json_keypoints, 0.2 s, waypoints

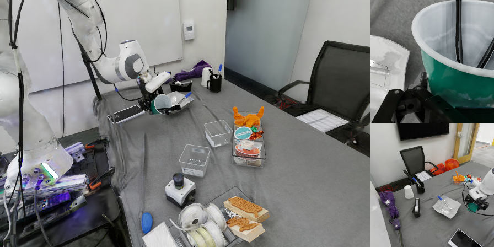R 477 141 100, 20 -3 -98, -88 -45 -17, 74. Camera 257 -727 611, 32 76 -57, 90 -44 -7
{"arm": {"points": [452.4, 144.5, 217.4, 518.3, 161.8, 108.0, 435.6, 119.2, 92.1]}}

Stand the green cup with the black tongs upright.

{"arm": {"points": [452.2, 147.2, 217.6, 517.9, 164.9, 108.3, 436.0, 122.8, 92.2]}}
